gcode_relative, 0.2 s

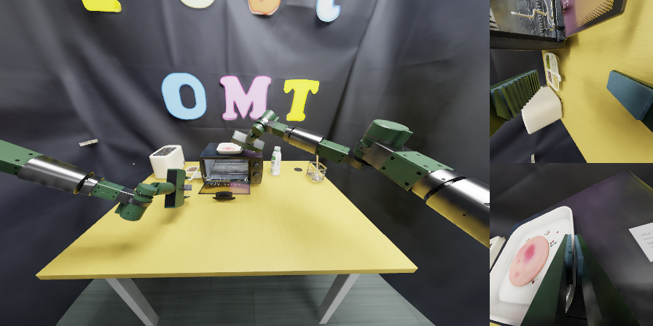R 881 14 218, 81 22 -54, -1 -92 -39, 4. L 691 289 79, 82 -1 -57, -57 0 -82, 85. Base. Camera 129 1 491, 90 0 -44, 0 -100 0

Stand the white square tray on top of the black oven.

T1 G91 G1 X0.0 Y0.0 Z0.0 A0.0 B0.0 C0.0 S21.9
T2 G91 G1 X0.0 Y0.0 Z0.0 A0.0 B0.0 C0.0 S85.2
